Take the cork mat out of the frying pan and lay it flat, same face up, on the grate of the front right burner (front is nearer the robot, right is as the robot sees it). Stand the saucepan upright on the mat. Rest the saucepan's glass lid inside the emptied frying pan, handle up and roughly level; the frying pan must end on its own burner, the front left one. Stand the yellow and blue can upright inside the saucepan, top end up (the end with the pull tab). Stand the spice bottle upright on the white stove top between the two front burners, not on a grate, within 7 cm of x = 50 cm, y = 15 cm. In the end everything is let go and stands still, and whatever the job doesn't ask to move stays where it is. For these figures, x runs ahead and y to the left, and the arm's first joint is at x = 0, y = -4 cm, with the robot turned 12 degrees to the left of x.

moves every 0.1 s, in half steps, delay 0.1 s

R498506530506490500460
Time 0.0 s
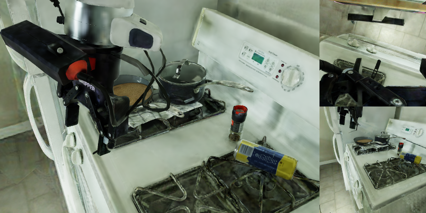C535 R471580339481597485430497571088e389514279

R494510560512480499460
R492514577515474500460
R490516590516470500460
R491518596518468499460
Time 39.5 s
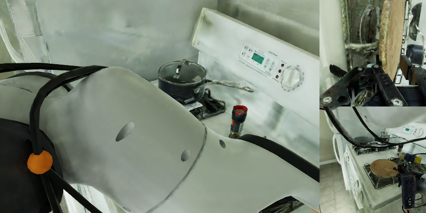C535 R534637343458539582484408536034e465545303

R516504477
R515504479
R513502480
R511502480
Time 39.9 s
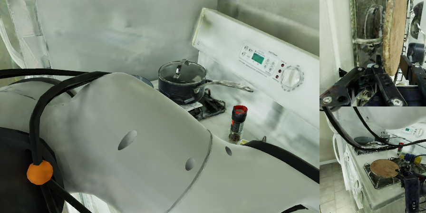C535 R536637339459540582483408536034e466546302

R511502480
R511502480
R509502487
R506504492
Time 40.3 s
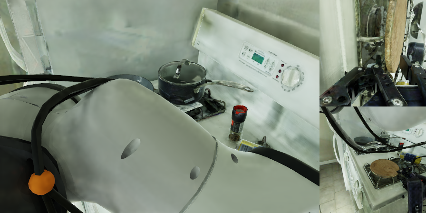C535 R537637337459540582483408536034e467547301

R503504497
R502504499
hold
hold
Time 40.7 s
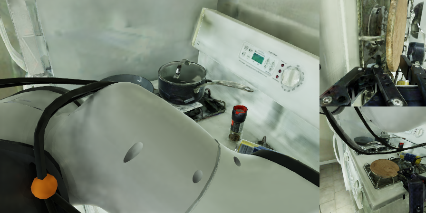C535 R538637336459540582483408536034e468547300

hold
hold
hold
R498462501493498491516
R499424502487496483516
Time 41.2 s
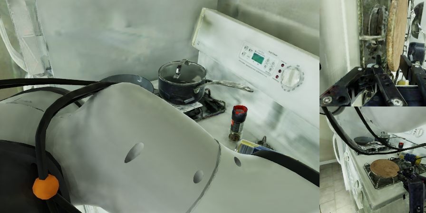C535 R538637336458541581483409537038e466546301

R488398530482494472512
R479384560480494466500
R469400581480496466500
R456422589483498469500
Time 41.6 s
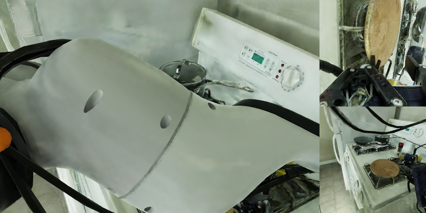C535 R538623342460553574468416543050e459538303

R451444586484500473500
R458468557490502480500
R459470553491502482500
R461468554490502480500
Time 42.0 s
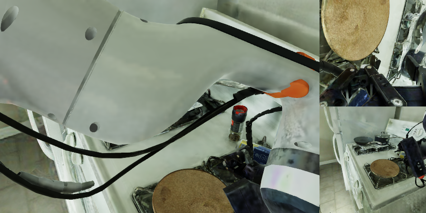C535 R534615354464563569457423548050e447529306

R460460565490502478500
R464464556493502481500
R461460561491500482500
R460462563490500480500
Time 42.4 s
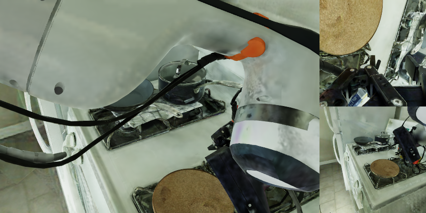C535 R531610363469570565450430551050e439524306

R459458570489500476500
R462466556493500481500
R461466561493500481500
R463468562490500480500
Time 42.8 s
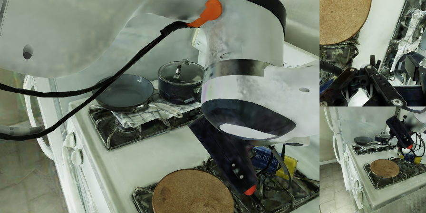C535 R527604374475576560442438554050e432521306

R464466570487498477500
R468474557491500482500
R470476562493500481500
R474480563492500479500
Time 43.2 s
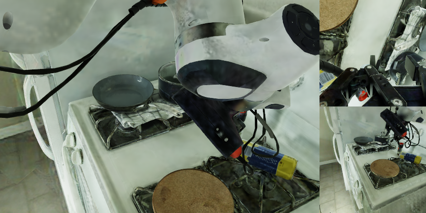C535 R524599384481582555436447556050e428519306

R475480573490498478500
R476484556493498483500
R478486564494498485500
R486488570493500483500
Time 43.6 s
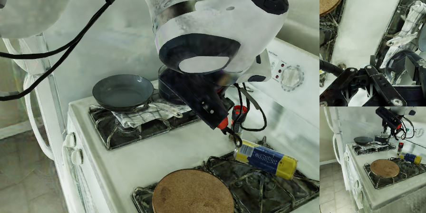C535 R521597394486585550431456557050e426518307

R490488582493500481500
R494492568494500485500
R498498573494498487500
R506506579494498485500
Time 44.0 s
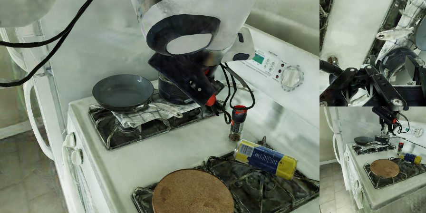C535 R519595404491588547427462557050e425519310

R509508591493498483500
R508510579494500485500
R507508585494500485500
R508508587493498483500
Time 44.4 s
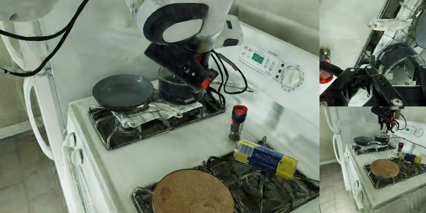C535 R519596415496590543424469558050e426521316

R509506597493498483500
R508506581494498485500
R507506585494498485500
R511506590494498485500
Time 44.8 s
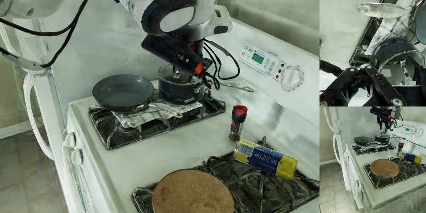C535 R518597427501592539421477557050e428524323

R510504601493498483500
R509504585496498487500
R506506590496498485500
R509506591494498485500
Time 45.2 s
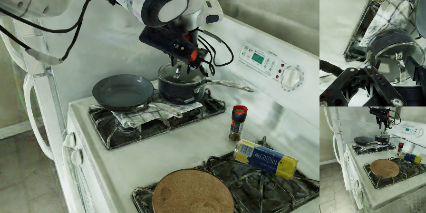C535 R518597438506593536419484557050e430529330

R509504597493498483500
R505504586494498487500
R503504578495498489500
R504502567495498491500
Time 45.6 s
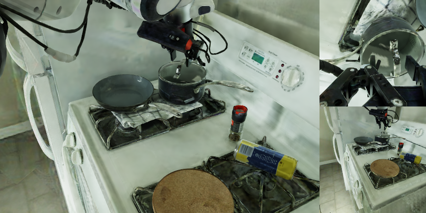C535 R518598450513594533418492556050e432535338

R506500559495498491500
R504500551496498493500
R502500545496498495500
R502500537
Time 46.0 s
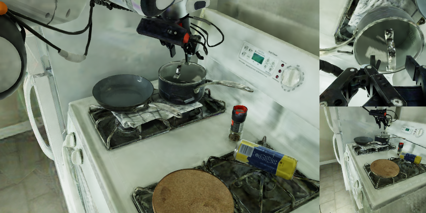C535 R519599457516594531417496556050e433541343

R501500533499500496500
R502500531499500496500
R500500529498500494500
R500500529
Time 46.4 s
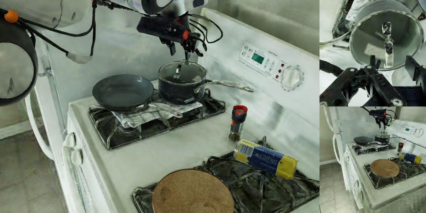C535 R519599461517594530417498555050e435545346

R498500523
R499500517
R499498511
R500498506
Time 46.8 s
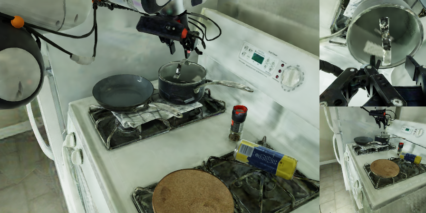C535 R519599463519594530417499555050e435547348

R499498504
hold
hold
hold
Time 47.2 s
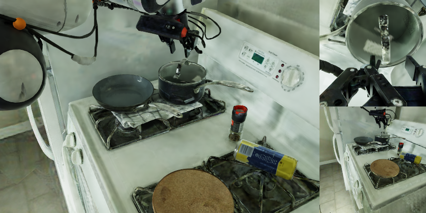C535 R519599464519594530417499555050e436548348

hold
R505518505498484501500
R510532512498472501500
R514536515500468500500
R515538517502476501500
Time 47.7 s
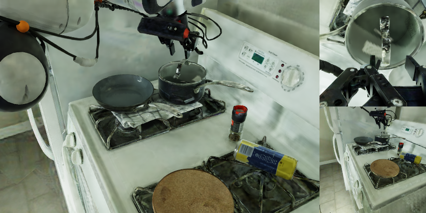C535 R520602464517594529413501549050e437550349

R511534518505484503500
R505526519505490503500
R502518522507492502500
R502514522507494502500
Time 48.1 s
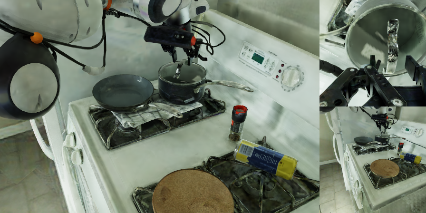C535 R521607465516595528411502545050e439554350

R503514520507494502500
R505514519507494502500
R505514519507494502500
R505508517507494502500
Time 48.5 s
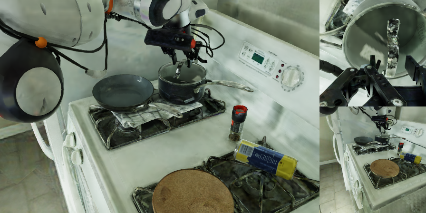C535 R522610466516595528411502545050e440556351

R504504515507494502500
R501500512509494502500
R501498510507494504500
R501496510507494504500
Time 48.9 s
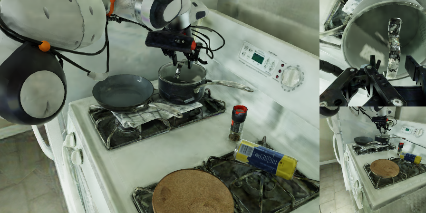C535 R522611467516595528411502545050e440558352

R501496510507494504500
R502498508507496502500
R502500506
R499500504
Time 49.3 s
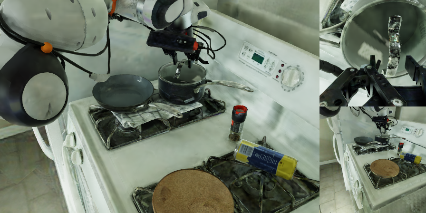C535 R522610467514594531410500543050e441558351

R497502503
hold
hold
hold
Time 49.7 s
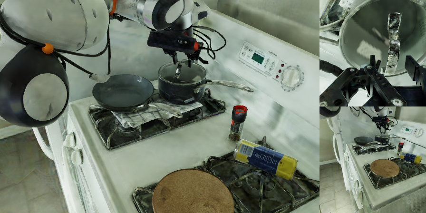C535 R522610468514594532410499543050e441558351

hold
hold
hold
R497498497
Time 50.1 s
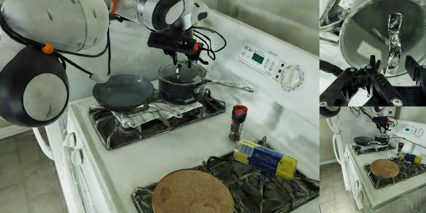C535 R522611468514594532410499543050e441558351

R497496497
R497496497500500500460
R497496497500500500460
R499496496498500501460
R499498496498500501463
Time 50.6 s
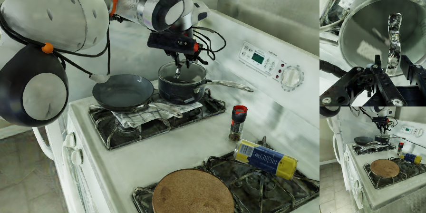C535 R522610468514594532410499543027e441558351

R499498496498500501473
R499500496498500501483
R499500496498500501484
R499500496498500501484
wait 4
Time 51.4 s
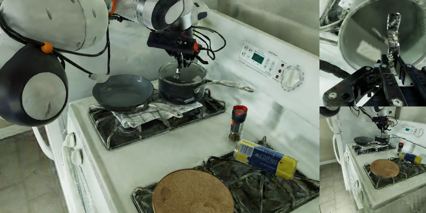C535 R522610468514594532410499543017e441557351

hold
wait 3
R501478498
R501456496
R496438495
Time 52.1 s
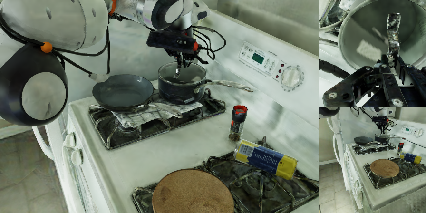C535 R521610467513594531409499542017e441557351

R493424498
R468434497
R444450493505502496490
R435470491
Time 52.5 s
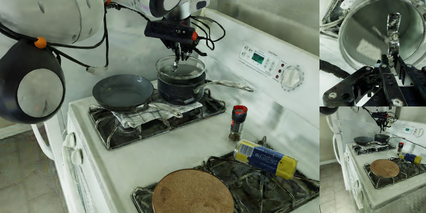C535 R518602466512594530409499541017e438553350

R422482487503504497490
R415488480503504495490
R412490477503504495490
R408490474505504495490
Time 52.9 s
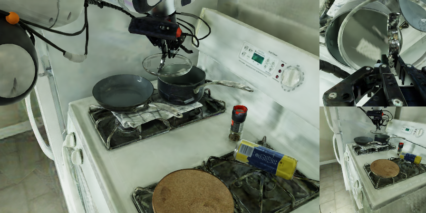C535 R506601465512595529409499541017e431543345

R405488473505504496490
R405486473507504496490
R405490473507504496490
R406492474507504494490
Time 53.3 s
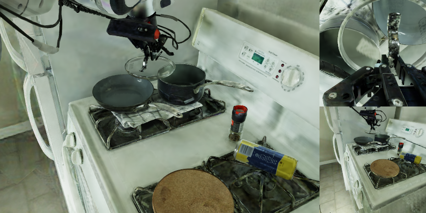C535 R492601461512595529409499541017e423533339

R415494480507504494490
R423512484507504494490
R430530488509504495490
R453526495509502495490
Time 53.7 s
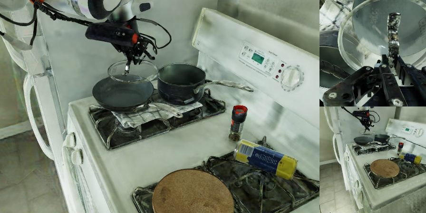C535 R479604458512595528409499542017e418528334

R466540499509502495490
R474550503509502493490
R479544508509502493490
R481546514509502493490
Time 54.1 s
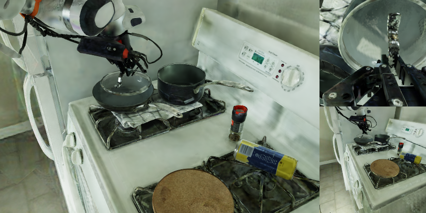C535 R475614455512595527409499542017e416526332

R484540517511502495490
R489536522511502495490
R492526525511502495490
R495522528509502495490
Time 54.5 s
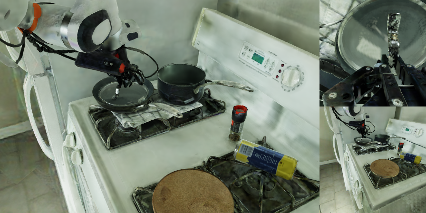C535 R473621454512595528409499542017e416526332

R497524528509502495490
R497528526507502496490
R497532526507502496490
R499536525507502496490
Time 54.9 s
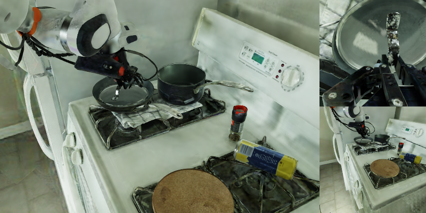C535 R473623454513595529409499542017e416526333

R498538523505502496490
R500538521505502496490
R500536521505502496490
R499532519506502498490
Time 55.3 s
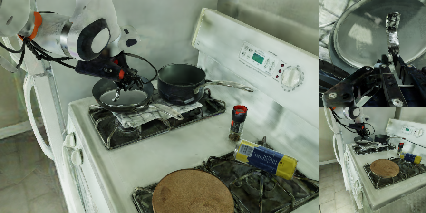C535 R472625455513594530409500542017e416527334

R500530516
R500528516
R500528516
R500528516
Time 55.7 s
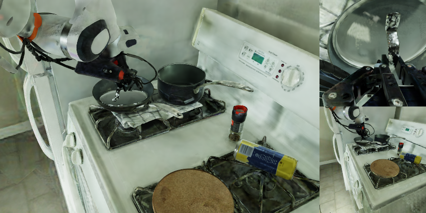C535 R472625455514594531409500542017e416527334

R502526514
R502520508
R501512504
hold
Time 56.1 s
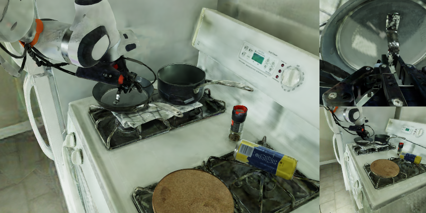C535 R472628457514594532409499542017e417528335

hold
hold
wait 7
R502502499498500499519
R502502499498500499519
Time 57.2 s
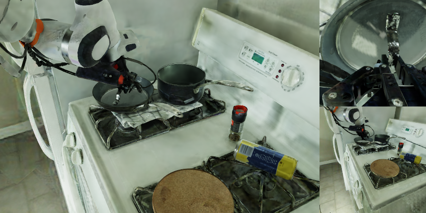C535 R472628457514594532410499543017e417528336

R502502499498500499519
R501490504499500498510
R502480506
R502480506
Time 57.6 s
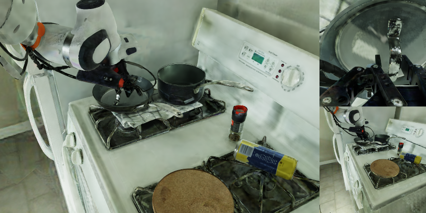C535 R472631456514594531410499543036e417529336

R502480506
R502480506
R499484504
R498488501
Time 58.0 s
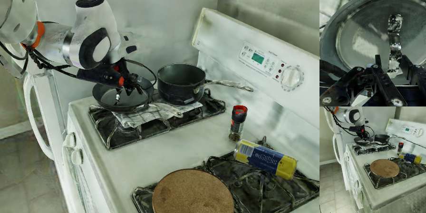C535 R473630457515594532410500543036e417529336

R497494497
R496496495
R496498495
R496498495
